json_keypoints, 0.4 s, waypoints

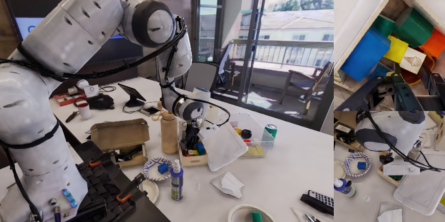R 564 -28 45, -9 11 -99, -99 3 10, 32. Camera -17 -483 632, 62 65 -43, 71 -70 -3
{"arm": {"points": [575.0, -40.5, 164.3, 589.4, -28.3, 43.0, 537.8, -26.9, 48.0]}}

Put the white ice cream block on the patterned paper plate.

{"arm": {"points": [566.3, -39.5, 215.3, 575.0, -28.8, 94.4, 535.2, -29.2, 98.1]}}
